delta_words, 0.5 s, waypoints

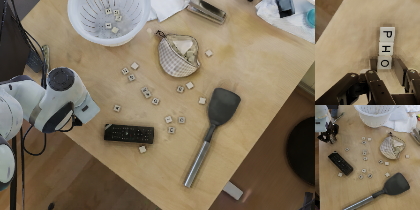R -250 1405 351, 0 100 0, 1 0 100, 31. Camera 1421, 0 97 26, 100 0 0

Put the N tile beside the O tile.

R right 2 up 29 away 3 ccw 1 open 1
